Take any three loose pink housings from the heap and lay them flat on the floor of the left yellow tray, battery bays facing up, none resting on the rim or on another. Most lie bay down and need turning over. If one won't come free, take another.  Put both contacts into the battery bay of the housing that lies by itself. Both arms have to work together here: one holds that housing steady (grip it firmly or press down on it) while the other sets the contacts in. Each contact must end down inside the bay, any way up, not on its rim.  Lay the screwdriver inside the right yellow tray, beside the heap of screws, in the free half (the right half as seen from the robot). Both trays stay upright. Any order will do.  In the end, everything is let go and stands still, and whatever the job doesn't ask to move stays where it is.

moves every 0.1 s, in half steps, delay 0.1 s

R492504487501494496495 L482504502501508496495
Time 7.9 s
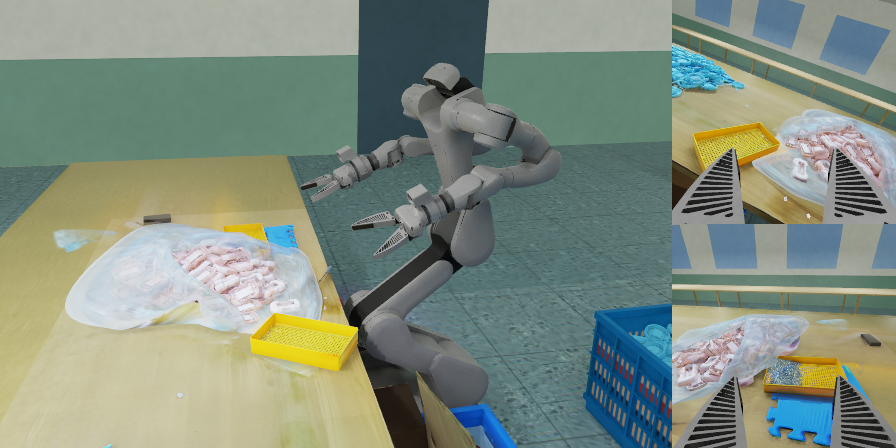C520 R475659761411535470468499595119e635620794 L519655637411531467458470586119e668619706

R487508472501488492495 L464508506503518492495
R478504456501480490493 L437504511503528491493e444622389
R472504448501476490493 L423502515503534491493e411640356
R468502440501474490493 L416500515502536488493
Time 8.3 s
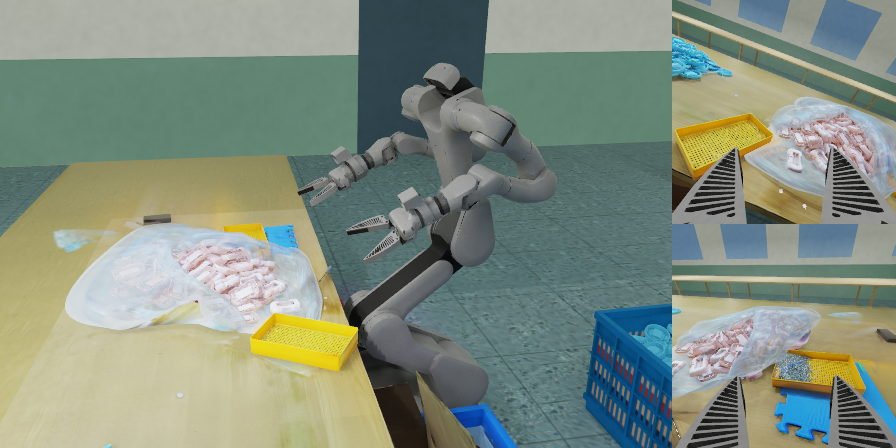C520 R472662754419543461457501590109e624633797 L511660639410540483470470591108e658636690

R468504440502474488493 L415500512504534489493
R477496462502484494493 L439490504501522496493e418548386
R482498466501484496493e414544527 L446498496498518493493
R489514460503480491493e395544533 L440516506503524486493
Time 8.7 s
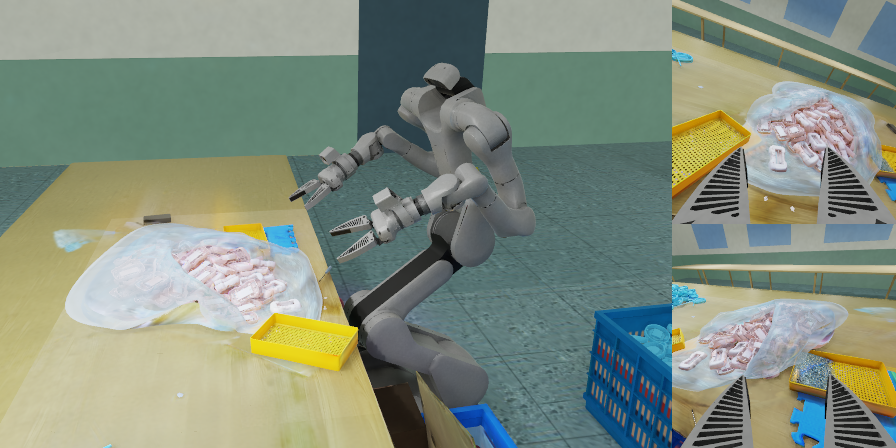C520 R469664745428548450445504583098e604648801 L498660643411546502485468593098e640649663

R487510470505484491493 L449516494498520487493e456466344
R489506471505484493493 L445516493498518487493e441460362
R492512468505482493493 L437520505502520484493
R492514469506484494493 L439516499501518485493
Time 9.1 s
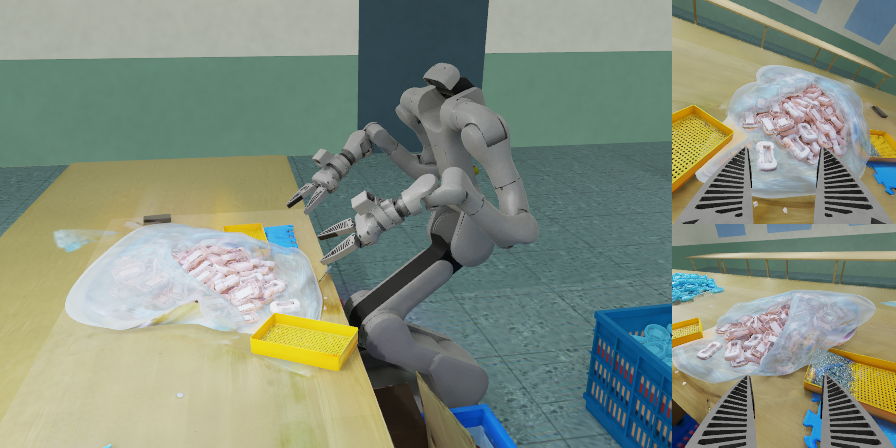C520 R468667738438555444435505576086e587654806 L488666646418555517496466594086e630644638

R498514470507484492493 L438516501501512485493e418456414
R503516467507482492493e419492554 L437522511502508484493e420450420
R497520478509484493493 L433522504502506484493
R491512495508492496493 L455506495501504492493
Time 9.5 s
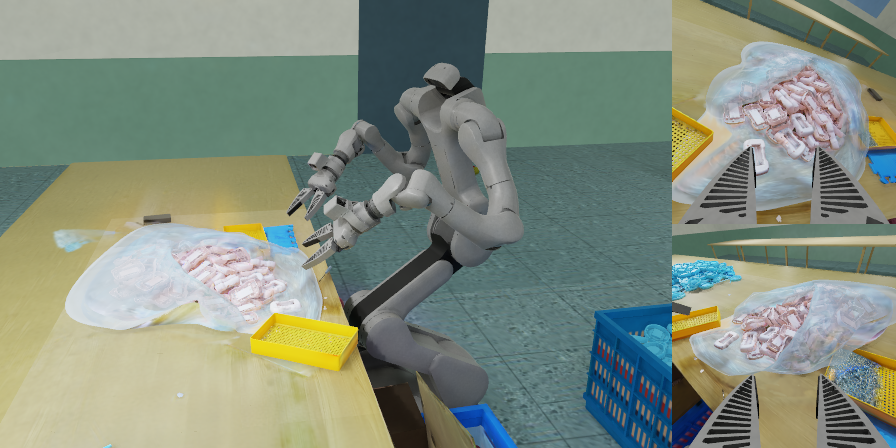C520 R469670731448559439428507569076e575654812 L478671650426563524499464593076e615637624

R496514492508492496493 L460508500499494491493e457460461
R506522483510488495493 L458532523502490484493e443456463
R507524479511484493493e432472542 L449532512500486483493
R515530476513482492493e423466543 L453526513497478484493
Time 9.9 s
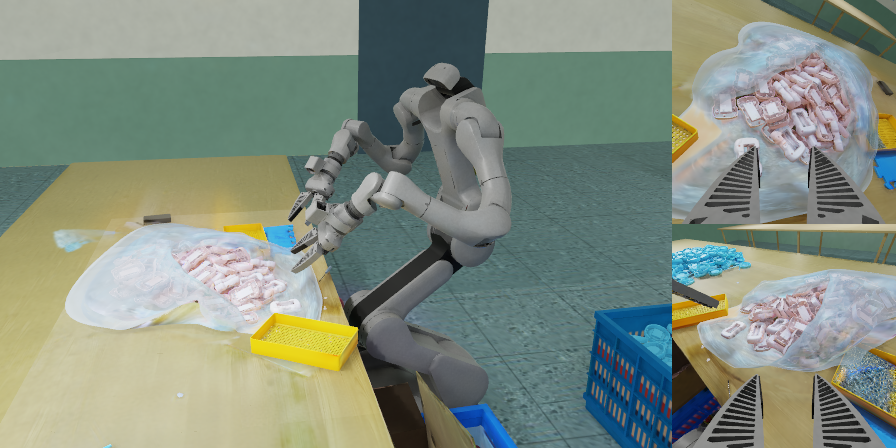C520 R471674728455565438422507563065e563651819 L470678654433570523493463593065e602630617

R520534473517478493493 L459528526497470484493e433480491
R528538474519478494493 L469528534498466487493e438416453
R531538477519478494493 L474520514495464490493
R535540480521480495493e425458520 L477512492493460491493e387308436
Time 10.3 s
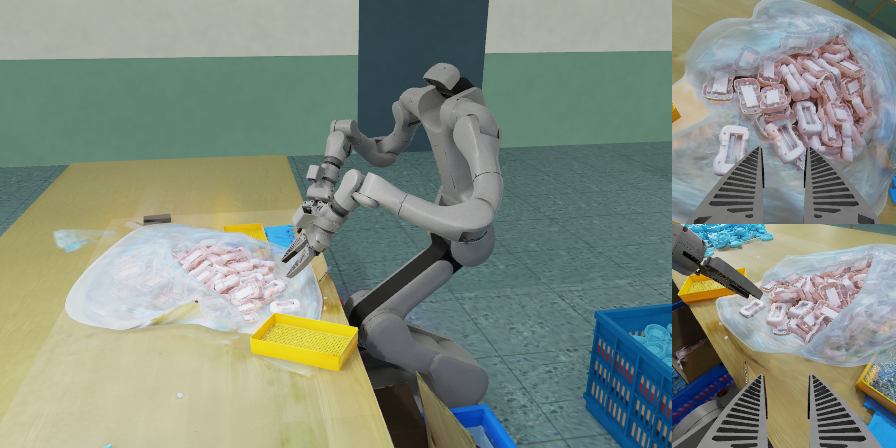C520 R480683720472575440413506549052e547644825 L465689665440579511471466589052e586620613

R537540486520482497493e428458512 L476506483490454492493e350292468
R513520494514488503493 L477494469491460497493e371322486
R513516494512490502493 L481494459489456496493e360322512
R526524492511490500493e462484495 L481492453488456498493e361334533
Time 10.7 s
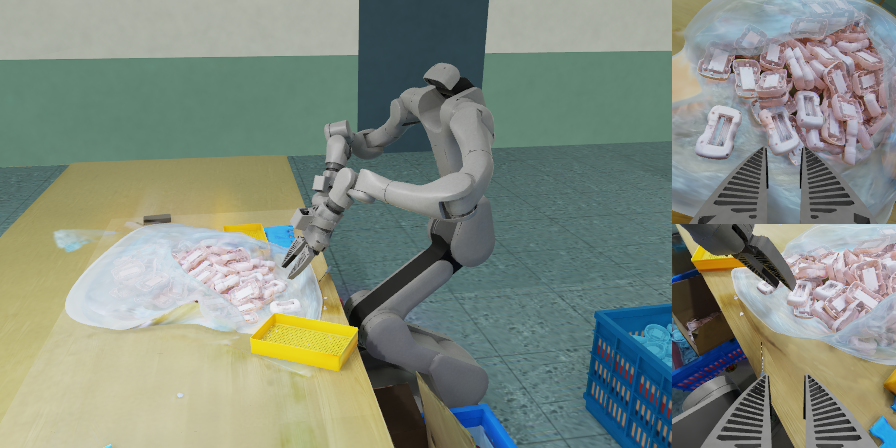C520 R487690717479581446409504540042e537639827 L465693671444583504459469586042e571602609

R524520494511492500495e463482497 L475484457487458500493e370356549
R514514497510494501500 L472476460487466502493e391384555
R506508496508494503500 L463464474489476507494e420416552
R510510495506494500500e475482499 L467470499495488507500
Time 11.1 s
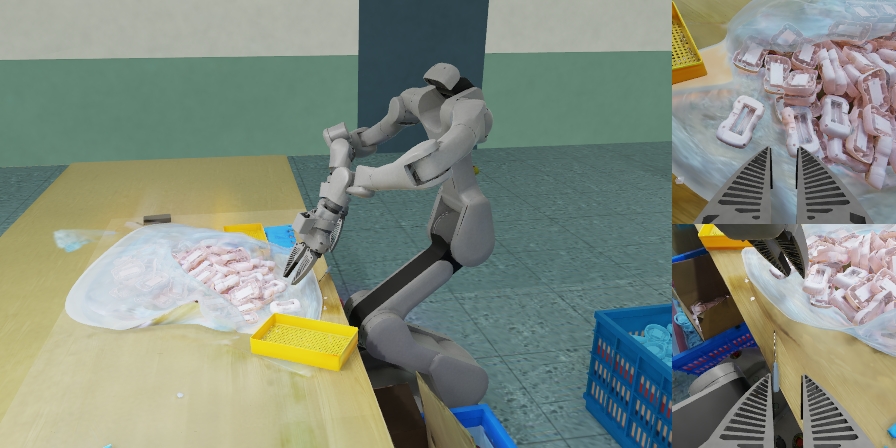C520 R493694716483586451406501534036e531636825 L465695666449585485439476575030e551583616

R510510495e474476508 L483490511499494502500
R494502498504500501500 L498504506499494497500e471480528
R500502500504498501500 L499502504498494499500e470474530
R503504499e480478508 L489492507497496501500
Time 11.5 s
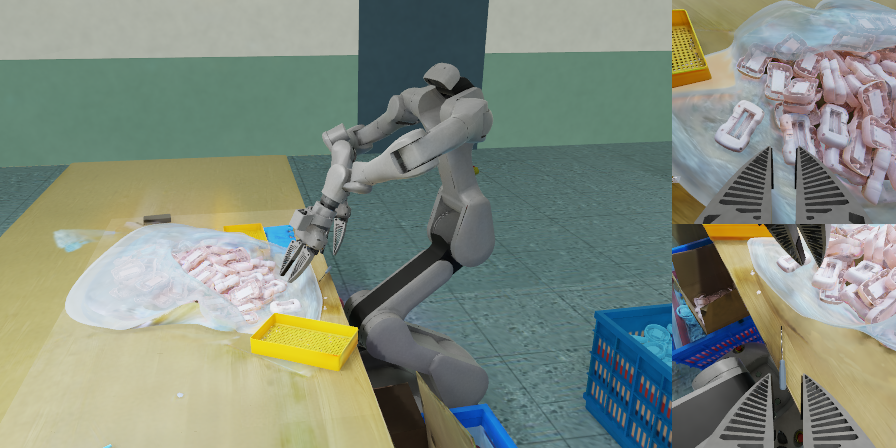C520 R496696715485587453405501533036e528634825 L464695667450585483436477573030e545578621

R507506498503498499500e479472512 L491496507498496499500
R498500499504498501500 L499502504498496499500
R496500499 L499502504500496500500e478474526
Re489484507 L501504503e481474523
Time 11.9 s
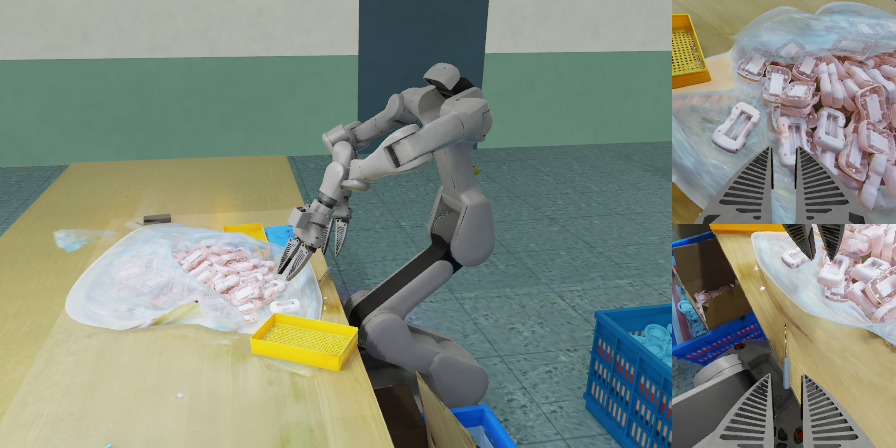C520 R497697715486588454405501531036e525631826 L465697668452585481433478571030e542575625

Re490482509 L486486503
R494494500 L493494502
hold
R503500499
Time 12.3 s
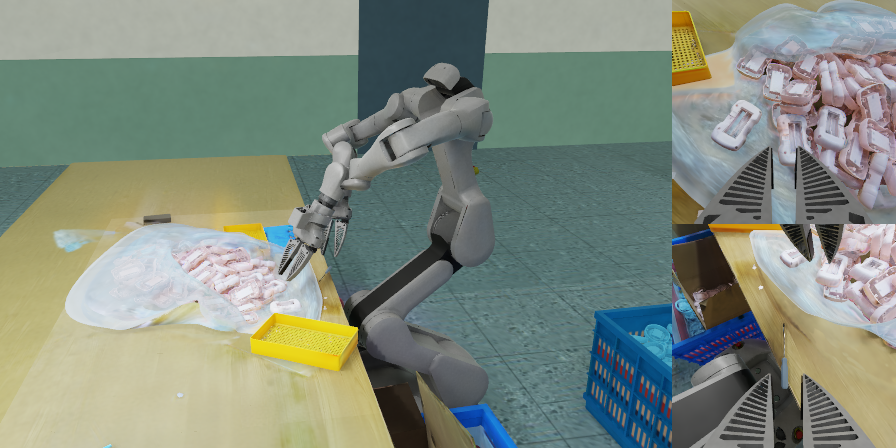C520 R497698715485588455405500531036e524630826 L463695668451585480433478571030e540573627

hold
hold
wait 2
R499506496 L497506497
R498512493 L492510493503500499500
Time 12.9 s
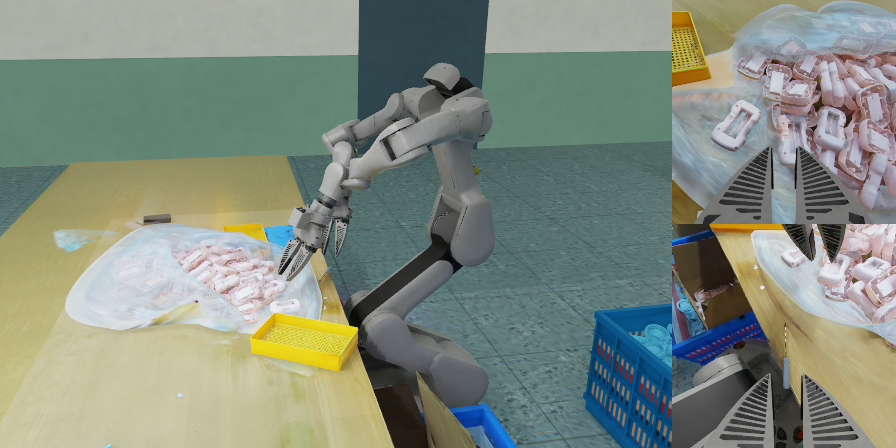C520 R498698715486588455405501531036e523629826 L462695668450584480433477571030e540573627

R495516490e491490501 L491516495
R494518492e486484503 L493518495503500499500e490484516
R478512490 L492522497e486482521
R483516490 L477510498501500503500
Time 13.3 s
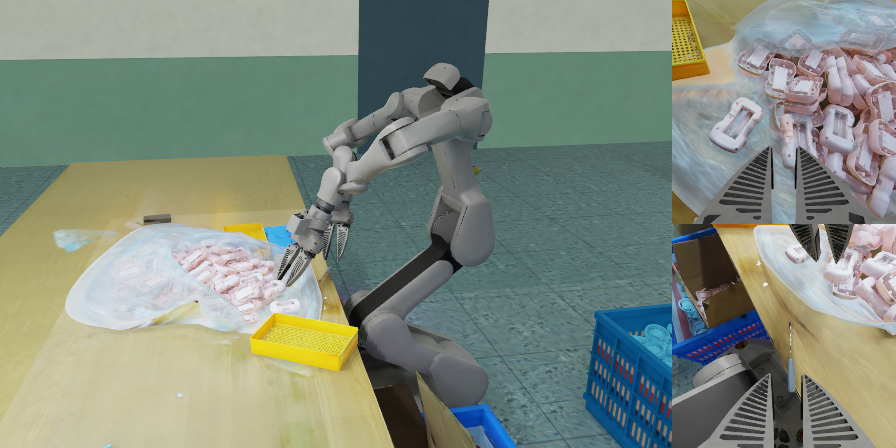C520 R497702713486588455405501530036e522629826 L461699667451585482433477570030e539573628

R491520488 L482516498
R493522489e491494497 L492524499
R495520490e487488500 L495522502
R480508491 L495520502
